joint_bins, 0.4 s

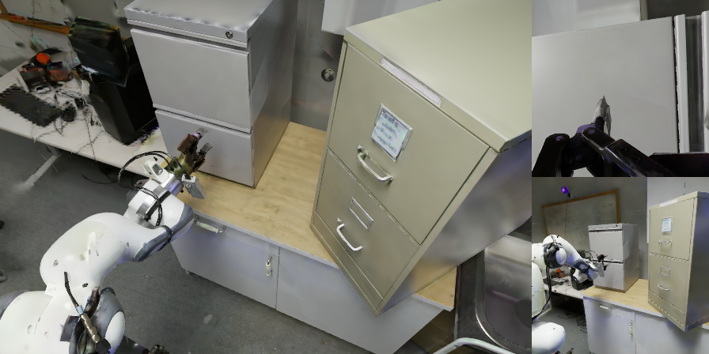R joints 21 6 0 -118 -145 125 67, 732 174 370, 96 -13 24, 26 9 -96, 79. Camera 107 -351 1113, 57 29 -77, 45 -89 0

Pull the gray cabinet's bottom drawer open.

134 134 128 131 95 134 141 254
